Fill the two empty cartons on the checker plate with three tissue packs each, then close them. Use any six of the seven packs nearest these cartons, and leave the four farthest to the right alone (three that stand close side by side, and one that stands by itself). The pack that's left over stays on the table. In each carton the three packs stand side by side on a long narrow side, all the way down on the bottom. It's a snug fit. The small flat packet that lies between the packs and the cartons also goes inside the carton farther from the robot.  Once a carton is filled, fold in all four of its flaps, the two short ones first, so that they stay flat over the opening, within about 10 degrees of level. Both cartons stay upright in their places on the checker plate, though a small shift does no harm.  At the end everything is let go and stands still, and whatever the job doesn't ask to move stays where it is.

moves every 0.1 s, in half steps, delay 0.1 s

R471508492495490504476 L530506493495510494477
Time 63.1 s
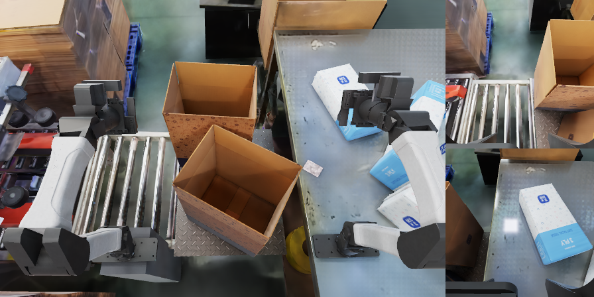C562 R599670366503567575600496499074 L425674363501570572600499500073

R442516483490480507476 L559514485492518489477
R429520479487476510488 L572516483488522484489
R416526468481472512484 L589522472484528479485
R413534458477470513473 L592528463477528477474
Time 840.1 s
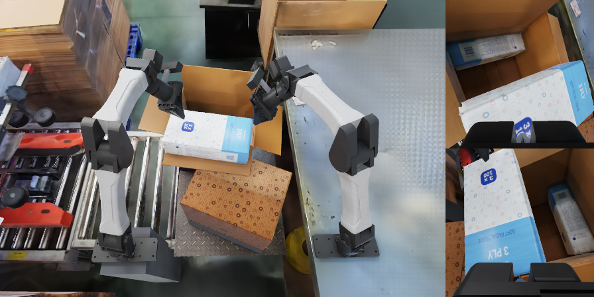C562 R530699380437577502539529587000 L467696386555583512580452463000

R466482528491556492500 L503502475482460546500
R463480531492556493500 L503498478487458545500
R463480533494554495500 L499518486491468534500
R466480531498550497500 L493538488493476523500
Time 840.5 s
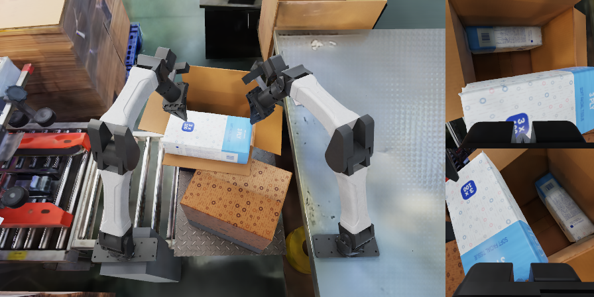C562 R527698380443581509560534573000 L470695383537592513592466479000

R468480527499544498500 L488546494495484516500
R466480528500544500500 L492544499498490511500
R465478529500544500500 L497528512505492506500
R464476532503540500500 L499520518510494503500
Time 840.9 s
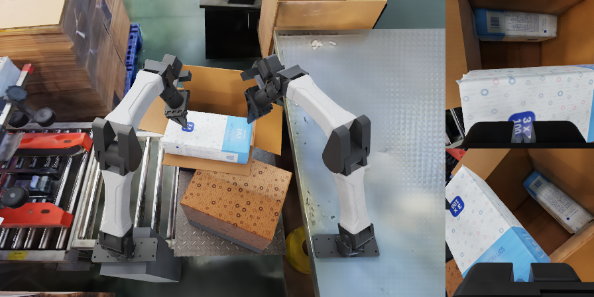C562 R523698381448584515575537555000 L469701379529595508595472486000

R466476531504538502500 L500514517510494503500
R466476528505538504500 L500512513508494504500
R466478528505538504500 L502504513510494503500
R468478527505532504500 L501502514510496503500
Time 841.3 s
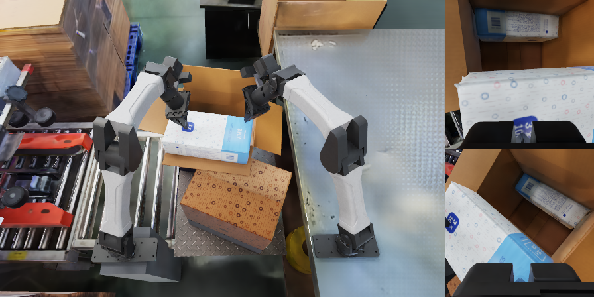C562 R521698383451585519582538543000 L469702380529595509595472487000

R474478525508524504500 L501502512508496504500
R478478524510516503500 L501502512508496504500
R480478523511512502500 L498500511508496504500
R481478522512508503500 L498500511508496501500
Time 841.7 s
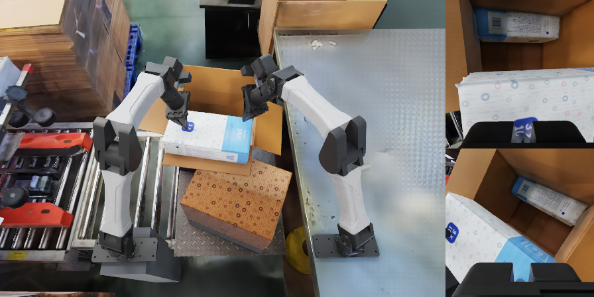C562 R519698383452585521585539535000 L469703380529595509595472488000

R480478520512506503500 L500498510507498502500
R482482516510504503500 L499496508507500502500
R487484512507504502500 L498498507
R494492509 L497496502
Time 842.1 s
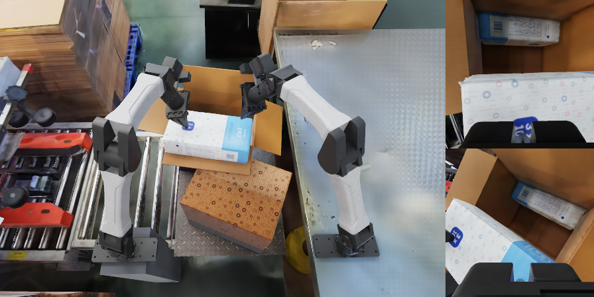C562 R517695385452584526586538535000 L469703381529595513595472489000

L498498497
R504506499 L497498492
R503506498 L496498491
R503506498 L497498490
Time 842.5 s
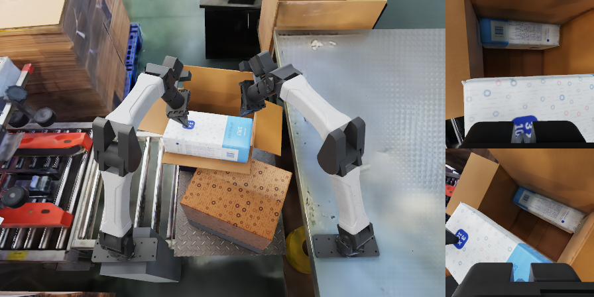C562 R516694386452583528586538534000 L469703383528595515596473488000

R503504498 L497498490
R503504498 L497498490
R503504498 L496498491
R503504498 L497498492
R503504498 L497498492
R503502498 L497498492
R504522505 L500502493
R503540510 L500506493
R503550510 L500504493
R500554507 L500504493
R504548505 L501504494
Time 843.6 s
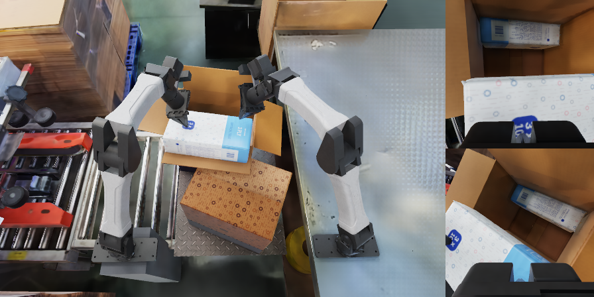C562 R516700386453584526586538534000 L469703382528595515596473488000

R505540506502498499500 L499504496
R504526509 L499504496
R506520508502498499500 L500506493
R507520510 L500504490
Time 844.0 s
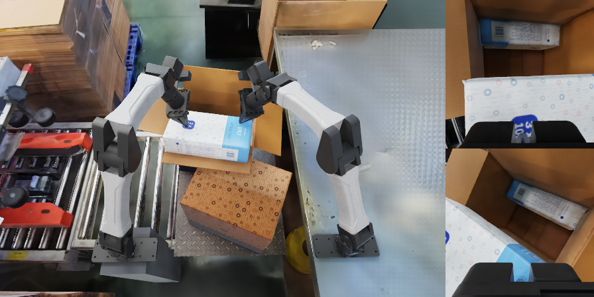C562 R517705386454585526587537533000 L469703383528595515596474488000

R510520510 L499504488
R509526516 L499502486
R510532523 L500502483
R509536528 L498502481
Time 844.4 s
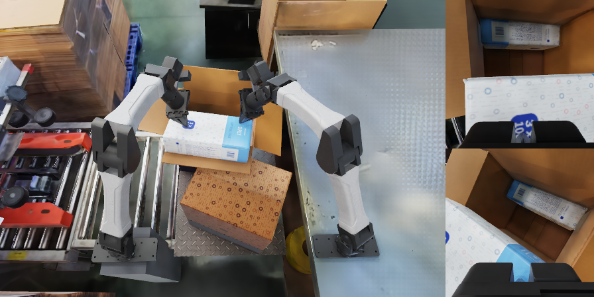C562 R517705386454585526587538533000 L469703382528595516596474488000

R510536530 L500504480494500499500
R509534526 L500506477492500499500
R507532520500496497500 L501508474490500500500
R506524515 L499508473488500501500
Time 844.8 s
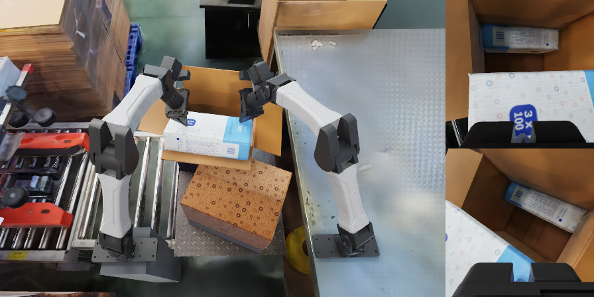C562 R517708389453585526587538532000 L469702383528594519596474487000

R507518510 L499506473487500500500
R509510506 L500506470486500501500
R512504506 L500506470486502501500
R510498510 L500506470486500501500
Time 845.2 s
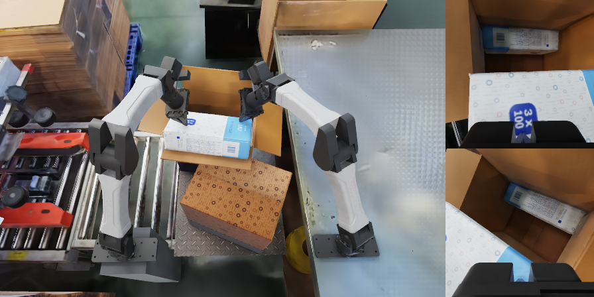C562 R517709390453584526587538532000 L469702383528594520596474487000

R508494511 L498506471486500501500
R509492508 L499506476488500501500
R511490502499496498500 L501506482490500500500
R511486502 L502506486493500500500
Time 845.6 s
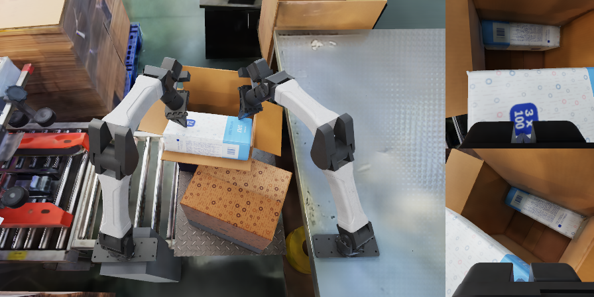C562 R516708393453584527586538533000 L468702381527595517596474488000

R512488499 L503506490
R512488499 L502504493
R513494498 L504504499
R512498496 L504504505
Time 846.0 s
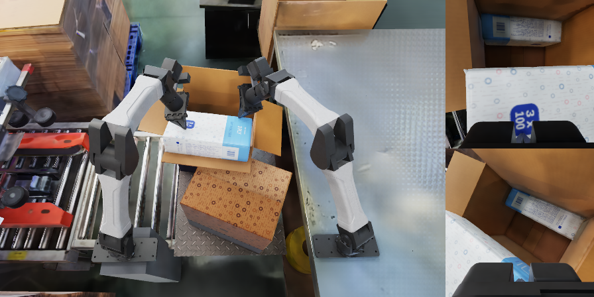C562 R516706393453584528586538533000 L468702379527595514596475488000

R513498498 L504504505
R513498498 L504504505
R510498497 L505504506
R508500497 L505504506
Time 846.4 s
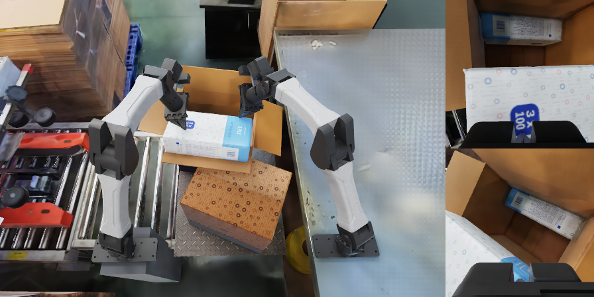C562 R518706393453584527586537534000 L468702379527595513596475488000

R501500494 L503504508
R498500494 L504504509
R498500494 L504504509
R496500495 L504504509
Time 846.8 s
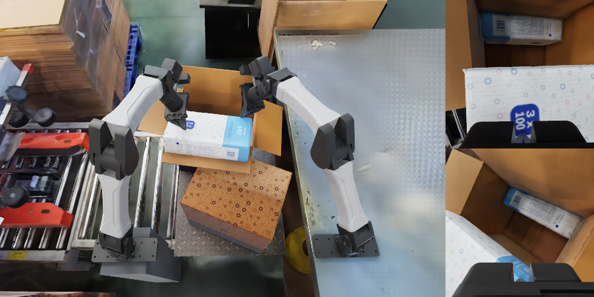C562 R518706393453584527586537534000 L468702379527595513596475488000

R496500495 L503504508
R498500497 L503504508
R498500497 L504504505
R498500497 L504504505
L504504505
L504502505
L504504505
L504502505
L504502505
L504502505
L502502506
L504502505
R497506482 L502500506
R493512465 L502498506
R496512465 L502494503
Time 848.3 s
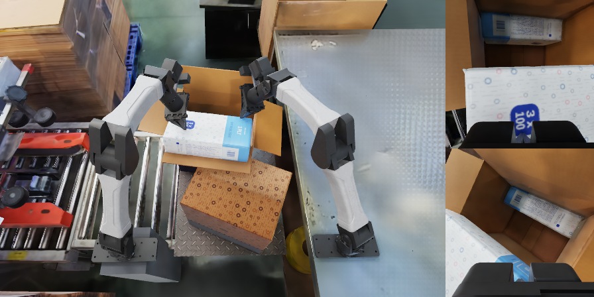C562 R518707393452584527586538534000 L468703379527595513596475488000

R498510464494502495500 L501492502
R501516472490500493500 L501488502
R503522478488500491500 L501486502
R503524480488500491500 L501486502
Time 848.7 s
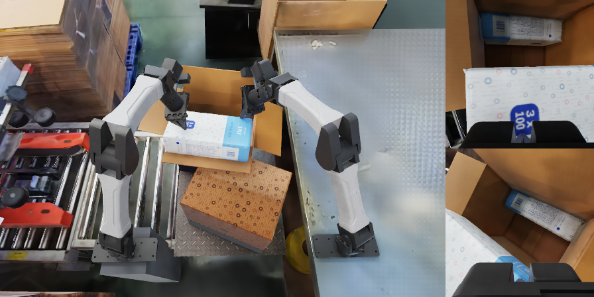C562 R518707393451582530585538536000 L468703379527595513596475488000

R501528482488500491500 L501484502
R501526482488500491500 L501484502
R501522479488500491500 L500484500
R504516482488500491500 L500486500
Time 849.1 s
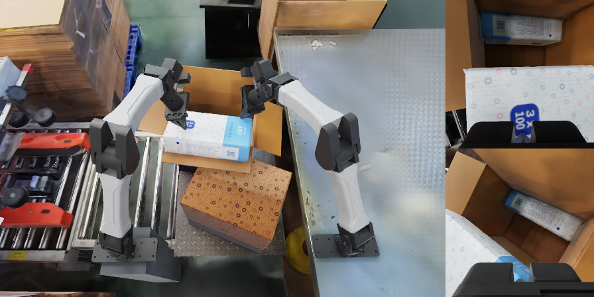C562 R518707393451582529585538535000 L468703379527595513596475488000

R507512482488500491500 L500486500
R504506485490500493500 L500486500
R503502488491500494500 L500486500
R500498490494500495500 L500488500
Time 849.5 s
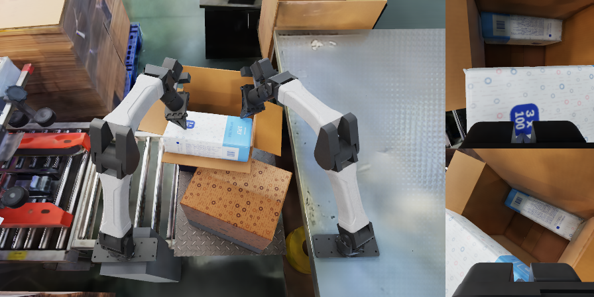C562 R518707393452583528586538535000 L468702379527596513596475488000

R498496494495500496500 L500488500
R496492498 L498490501
R497492500 L500492503
R496494501 L498492504
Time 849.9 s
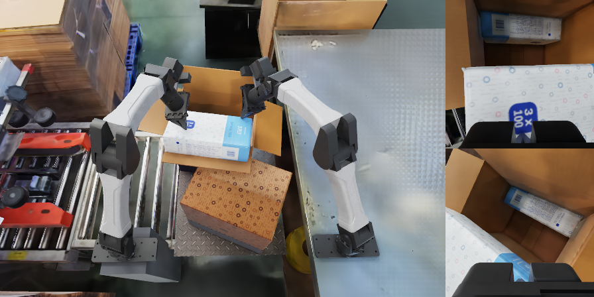C562 R519706392453584526586538534000 L468702379527596512596475488000

R496494501 L498492504
R494494502 L498494504
R494494505 L499494506
R494494505 L499494506
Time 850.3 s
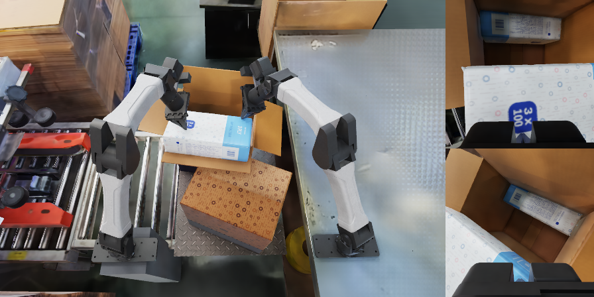C562 R519706392453585525586537534000 L469702379527596512596475488000

R494494505 L498494504
R494496502 L498494504
R496496501 L498496504
R496498501 L498496504
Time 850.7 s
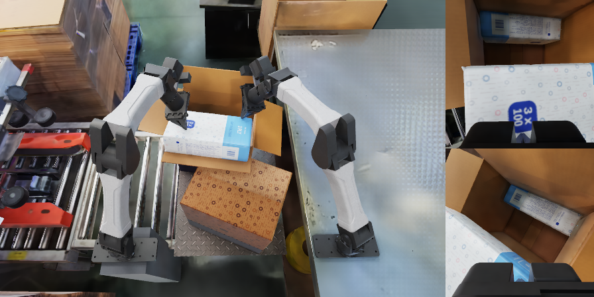C562 R519706392453585525586537534000 L469701379527596512596474488000

R497498502 L498496504
R498498504 L498496504
R500498503 L498496504
L500496503
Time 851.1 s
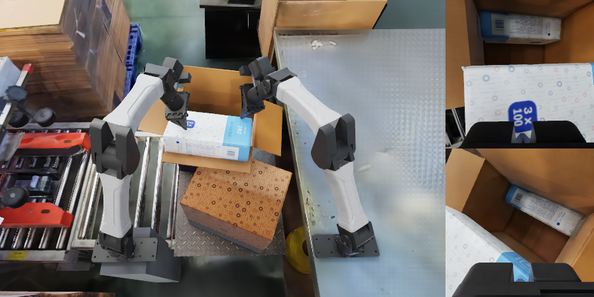C562 R518705392453585525586537534000 L469701379527596512596474488000

L500496503
L500496503
L500496503
R498508491 L500496503
R498512484 L500496503
R497514477 L500496503
R496500475
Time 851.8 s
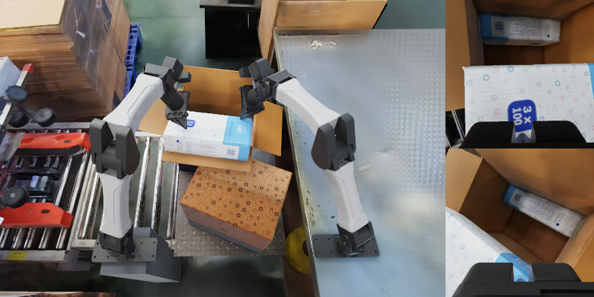C562 R518708392453584527586537534000 L469701380527595514596474488000

R498498474 L498498494
R501502474494498499500 L498498494
R502506476493498498500 L498498494
R503508478490498497500 L498500494
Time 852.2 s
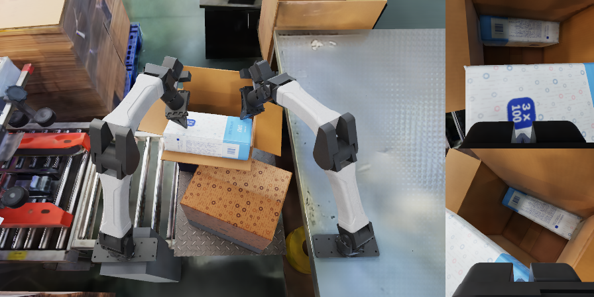C562 R518709393453584529587537534000 L469701380528595514596474488000

R503508478490498497500 L498500494
R503512480490498497500 L498500494
R503512480490498497500 L498500494
R501512479490498497500 L498500494
R503512480490498497500 L498500497
R503512480490498497500 L498500497
R503512480490498497500 L498500497
R503512480490498497500
R503512480490498497500
R503510480490498497500
R503510480490498497500
R501510482492498499500
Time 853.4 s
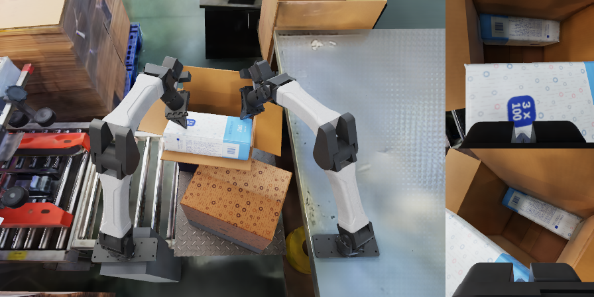C562 R518709393453584529587537534000 L469701379527595513596474488000

R502512483493498498500
R502512483493498498500
R502512483493498498500
R502512486493498498500
R502510486493498498500
R500510487494498499500
R502510489
R502510489
R502510489
R502510489
R502508489
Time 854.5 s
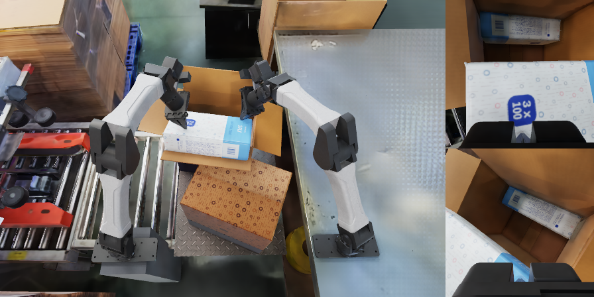C562 R518709392453584528587537534000 L469701379527595513596474488000

R501508492
R501506492
R501506492
R501506492
R501506492
R500506493
R500506493
R498506491
R498504491
R500506493
R506476498496502501500 L501500502
R511448504496504501500 L501498502
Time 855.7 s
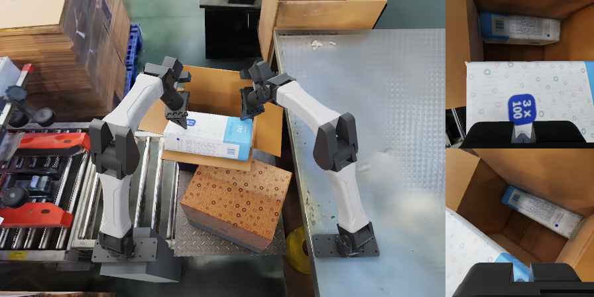C562 R519710392454584528587537534000 L469701379527595513596474488000

R514432509494504502500
R525420496502498499500
R532408496516492498500
R529410508524492499500
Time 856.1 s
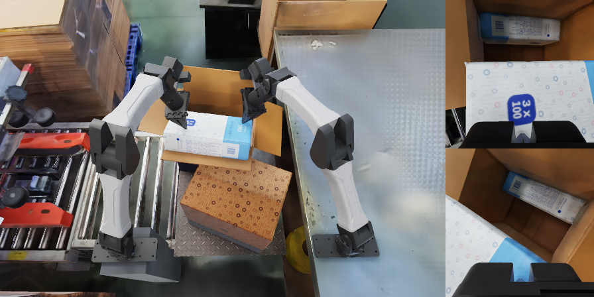C562 R520706387455588517587538531000 L469701379527595513596474488000

R526406501532480496500
R518408497540470493500
R507408502550460493500
R501412504554454492500
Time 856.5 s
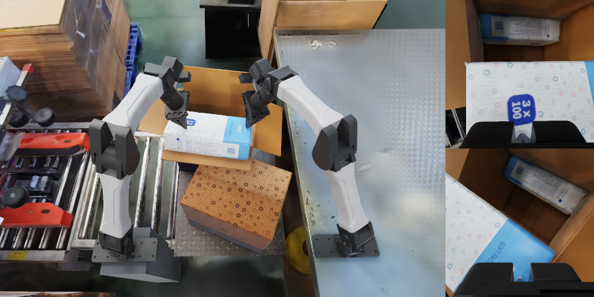C562 R523704379459591509585535540000 L469701379527595513596474488000

R500416510557454492500
R499418516557454492500
R502422519555454493500
R500424520555454493500
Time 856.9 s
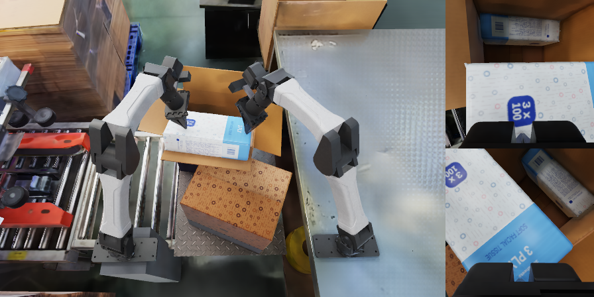C562 R522701371463593506571524566000 L469700379527595513596474488000

R501426522554454495500
R500424520554452495500
R501426522554452495500
R500428523552452496500
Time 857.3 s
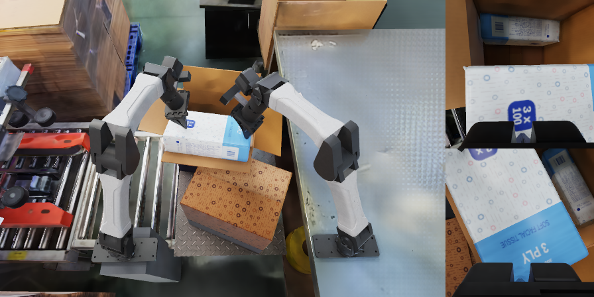C562 R522701365466594504555516582000 L469700379527595513596474488000

R501428524552452496500
R499428528552452496500
R499430528550452497500
R497432530550452500500
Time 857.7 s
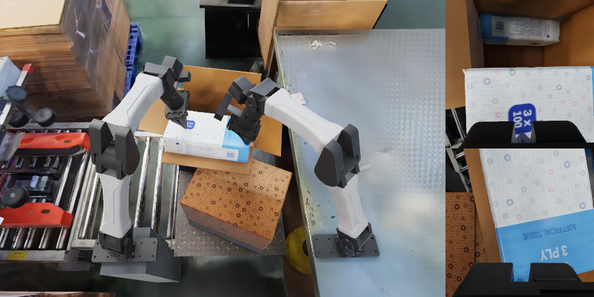C562 R522700359472596501531508595000 L469700379527595513596474488000

R496434531548452501500
R494434532548452501500
R491436537548452501500
R486438538548450504500
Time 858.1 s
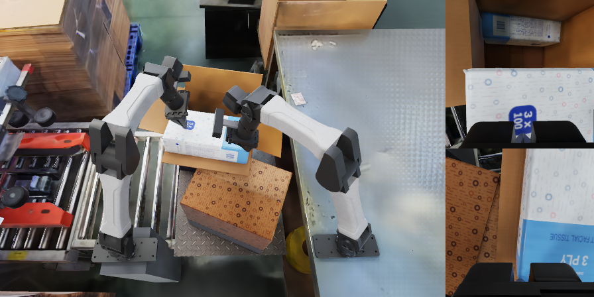C562 R523701353479598497505504600000 L469700379527595513596474488000

R485440536546450505500
R481438542549450508500
R477434550551450511500
R473430553551450514500
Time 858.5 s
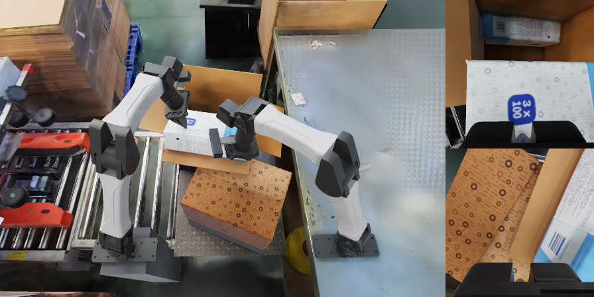C562 R525704346488599491478506597000 L469700379527595514596474488000

R468432554549448515500
R468436554548448514500
R469442551546448515500
R467444550544448515500
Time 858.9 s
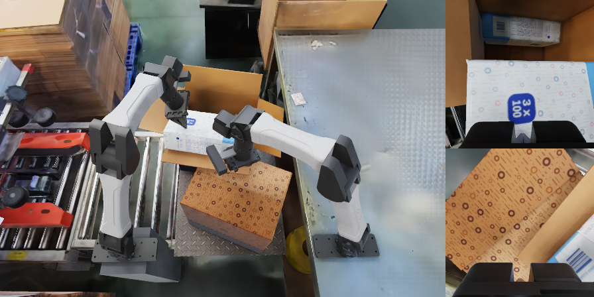C562 R525705342496599490453507588000 L469700379527595514596474488000

R463444551545448516500
R459444551543446517500
R457450550542446519500
R456454551540446520500
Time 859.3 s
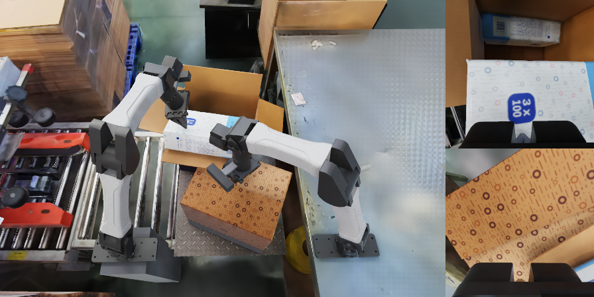C562 R526708337505599489429512570000 L469700379527595514596474488000

R455470554539448521500
R451484557539448521500
R445502577540468530500
R437514596542486539500
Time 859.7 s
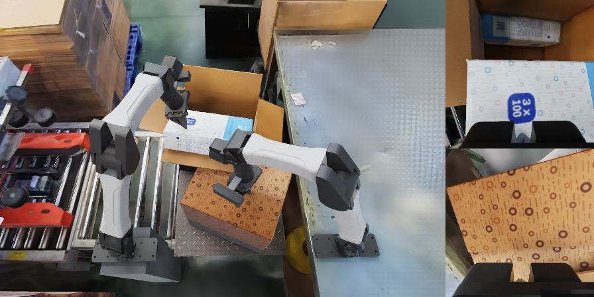C562 R530714332517598486416521550000 L469700379527595514596474488000

R427504606544496545500
R420502606545500546500
R420502606544502545500
R426496601543502540500
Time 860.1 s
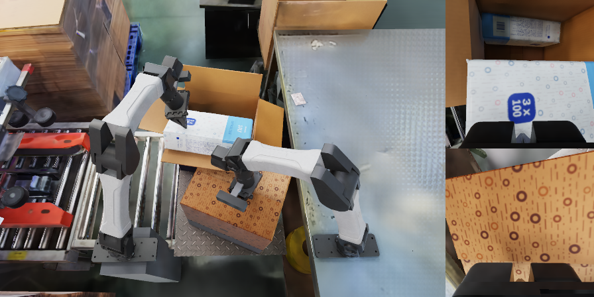C562 R529721332514598488414518548000 L469700379527595514596474488000

R431496600541502537500
R432498599539502535500
R434498595539502535500
R437496593538502534500
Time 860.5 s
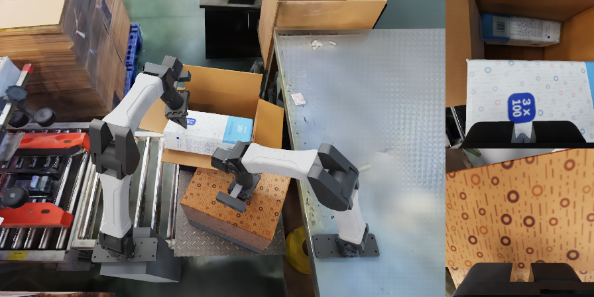C562 R528724333512599489414516548000 L469700379527595514596474488000

R440502590537502532500
R442506589534502532500
R441512588533502530500
R442518586533502530500
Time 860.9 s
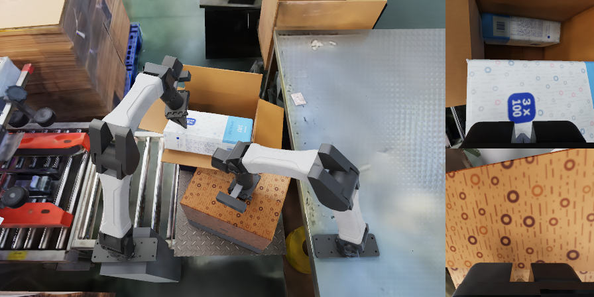C562 R528724333512599490414515549000 L469700379527595514596474488000

R443520583533502530500
R444520585532502529500
R444520585532502529500
R443520583532502529500
R444520585532502529500
R444520585532502529500
R444520585532502529500
R443520583532502529500
R443520583532502529500
R444520585532502529500
R444520585532502529500
R443520583532502529500
R444520585532502529500
R444520585532502529500
R500500500500500500500 L500500500
hold
R499502508
R497502510
R497502510
R499482508
R499462508
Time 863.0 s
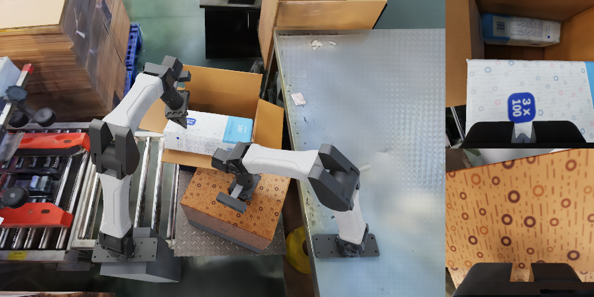C562 R529724332513599489414517548000 L469700379527595514596474488000

R487440525510504510500
R456422561528504527500
R421420598541506541500
R413430601545506546500
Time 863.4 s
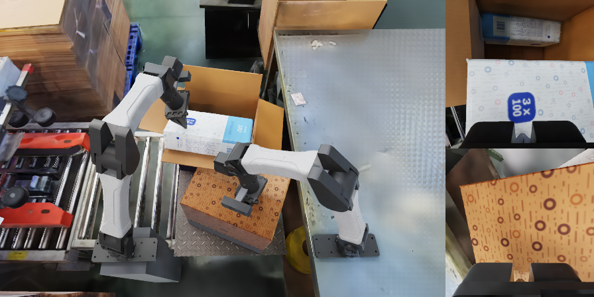C562 R534720327523595481416529546000 L469700379527595513596474488000

R405430617549508551500
R417438608548506547500
R420440606547506545500
R412444622551508547500
